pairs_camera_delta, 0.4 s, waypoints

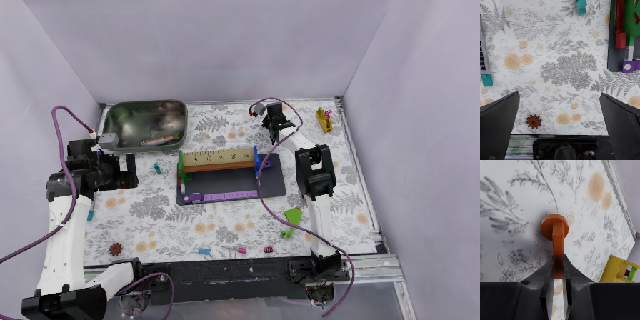R 184 -159 1153, 7 -33 94, 55 -77 -32, 10. L -372 62 807, -3 -10 99, 100 -6 2, 93. Camera 966, 1 -48 -88

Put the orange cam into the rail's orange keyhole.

R: position x=+0 y=-15 z=-28 rotation rx=+0.4 ry=-0.2 rz=-0.1 grip=-10 | L: position x=-1 y=+0 z=+0 rotation rx=+0.2 ry=-0.3 rz=+0.4 grip=+1
